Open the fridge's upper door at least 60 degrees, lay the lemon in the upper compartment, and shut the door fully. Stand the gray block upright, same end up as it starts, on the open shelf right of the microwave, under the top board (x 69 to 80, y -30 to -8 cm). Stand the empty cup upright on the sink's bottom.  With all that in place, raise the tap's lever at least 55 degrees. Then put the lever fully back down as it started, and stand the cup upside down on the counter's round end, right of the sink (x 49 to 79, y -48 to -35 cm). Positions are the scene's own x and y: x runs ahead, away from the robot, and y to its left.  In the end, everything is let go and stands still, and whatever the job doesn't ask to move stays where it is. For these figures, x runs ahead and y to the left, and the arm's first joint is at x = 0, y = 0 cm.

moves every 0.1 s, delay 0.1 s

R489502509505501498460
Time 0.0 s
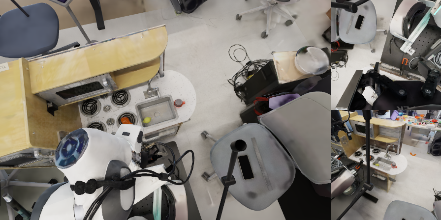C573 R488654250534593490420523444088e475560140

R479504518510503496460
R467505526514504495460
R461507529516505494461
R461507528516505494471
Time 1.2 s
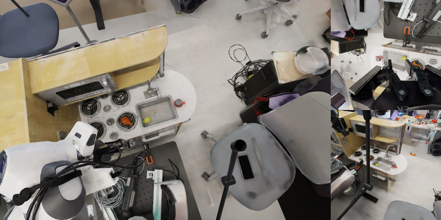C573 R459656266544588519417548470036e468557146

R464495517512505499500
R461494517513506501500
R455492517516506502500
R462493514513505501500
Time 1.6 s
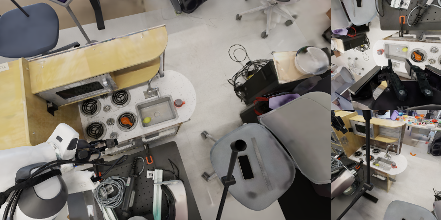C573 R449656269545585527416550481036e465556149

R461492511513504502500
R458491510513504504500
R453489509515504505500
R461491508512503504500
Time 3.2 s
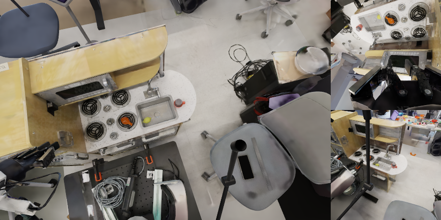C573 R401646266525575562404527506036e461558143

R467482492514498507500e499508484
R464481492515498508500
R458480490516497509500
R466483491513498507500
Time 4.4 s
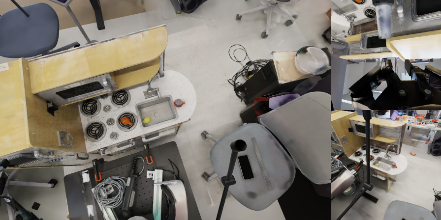C573 R368637253506552585400503506036e454567130

R468489488516503503500
R468493485517506503500
R466496480518509502500
R473495485515507501500
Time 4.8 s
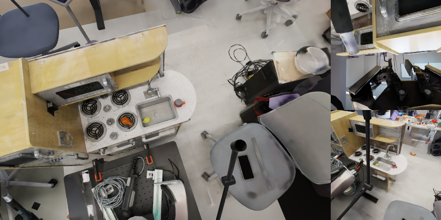C573 R359637248505544590400497506036e449571126

R482508490513510500500e466535481
R491521494511512499500e462537484
R494533496510514498500
R496526498509512498500
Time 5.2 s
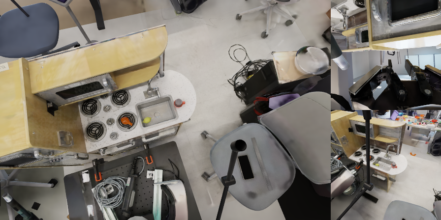C573 R353642242512533594401495514036e440580121

R499528501507512498500
R503531504506512498500
R505537504505513498500
R504530504504510498500
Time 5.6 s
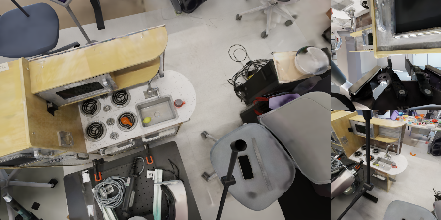C573 R353653241522529593403496524036e431587120

R505532506504510498500
R507534506503511498500
R509539506502512498500
R506529506503509498500e476531500
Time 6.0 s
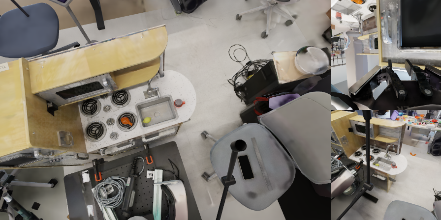C573 R356663242530528591405498531036e424592121

R506527506503509498500e477531500
R506524506503508498500
R506524505502508498500
R505522505502507498500
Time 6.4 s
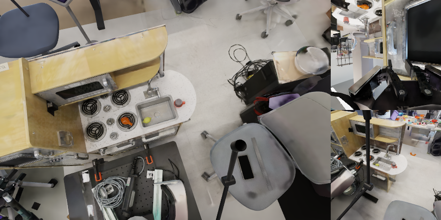C573 R359674244538528588408499539036e418599122

R504519505502506499500
R503515504502505499500
R502512502502505499500
R502511502502505499500
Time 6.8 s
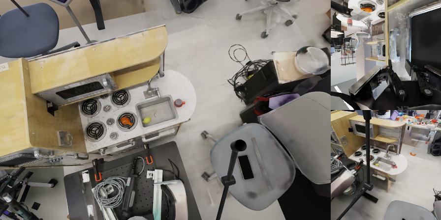C573 R361679245541527587410500543036e415602123

R501510501501505499500
R501510502501505499500
R502510502501504499500
R501508502502504499500
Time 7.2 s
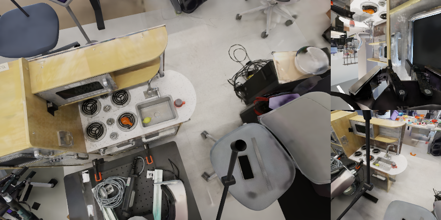C573 R361682246543527586411500545036e413604123

R500505501502503499500
R499503501502503499500
R499502500502503499500
R499502500502503500500
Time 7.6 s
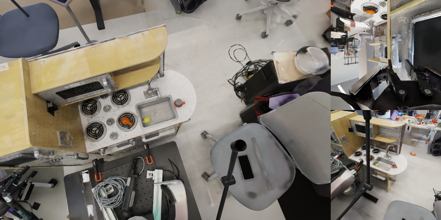C573 R362683246544527586411501545036e412604124

R499502500501503500500
R499502501
hold
hold
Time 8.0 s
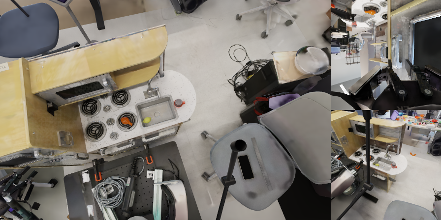C573 R362684246546527585412500547036e411605124

hold
hold
hold
hold
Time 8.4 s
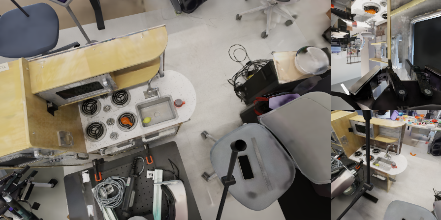C573 R361684246546526585412500548036e411606125

hold
R506501508
R512503516
R512503517
R513504521
R510505521
R509504521500497500500
